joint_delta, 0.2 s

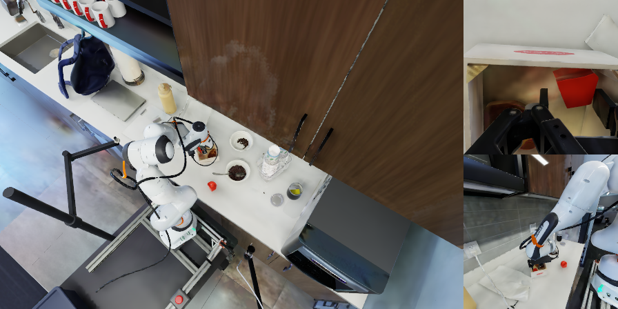R joints -87 -20 128 -143 50 156 20, 395 279 45, 6 13 -99, 41 90 14, 45. Camera -59 -449 1602, 32 32 -89, 71 -70 0

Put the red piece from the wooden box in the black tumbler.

R500500500500500500500460
